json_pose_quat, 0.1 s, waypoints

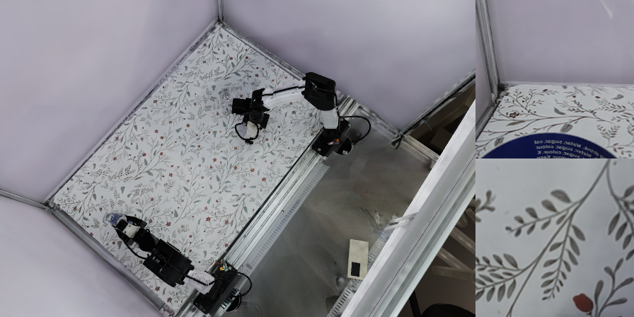R 284 -227 19, 0 0 -100, 93 35 0, 29. L 439 434 114, 100 8 -4, 8 -100 -1, 50. Camera -31 298 1497, 18 -23 -95, -79 -62 0
{"right": {"position": [0.284, -0.227, 0.019], "rotation": [0.001, 0.568, 0.823, 0.003], "gripper": 0.029}, "left": {"position": [0.439, 0.434, 0.114], "rotation": [0.032, -0.720, -0.027, -0.693], "gripper": 0.050}}

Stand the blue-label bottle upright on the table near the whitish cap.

{"right": {"position": [0.281, -0.230, 0.018], "rotation": [-0.005, 0.567, 0.824, -0.005], "gripper": 0.018}, "left": {"position": [0.439, 0.431, 0.109], "rotation": [0.027, -0.722, -0.025, -0.691], "gripper": 0.039}}
